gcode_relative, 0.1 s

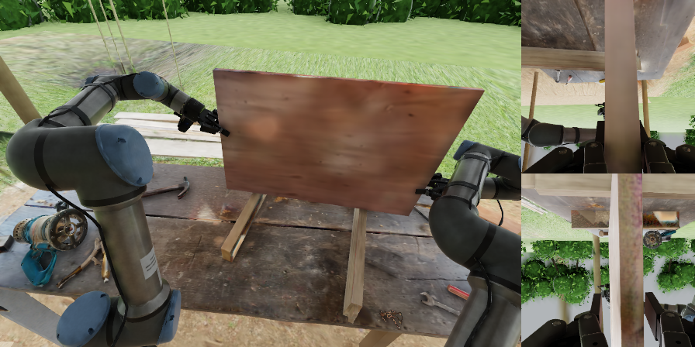R 628 -564 233, 0 98 -18, -100 0 0, 40. L 628 147 376, 0 -86 -50, 100 0 -1, 26. Camera -113 -142 844, 74 16 -65, 22 -98 0

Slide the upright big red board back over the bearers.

T1 G91 G1 X0.2 Y-0.1 Z0.7 A-0.3 B-0.2 C0.0 S39.6
T2 G91 G1 X0.3 Y0.9 Z-1.3 A-0.2 B0.0 C-0.1 S0.0
